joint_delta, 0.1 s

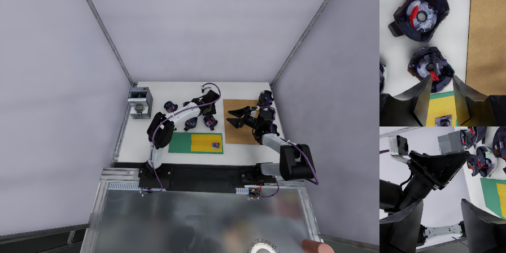R joints 6 76 26 36 -43 91, 310 -133 192, 64 75 -18, -25 -1 -97, 55. L joints -44 112 91 -30 -13 -45, 377 -29 129, 60 -24 -76, 0 -95 30, 29. Camera -182 57 966, 47 5 -88, 4 -100 -3

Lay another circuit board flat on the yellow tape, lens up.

R500500500500500500501 L491567581393498477494
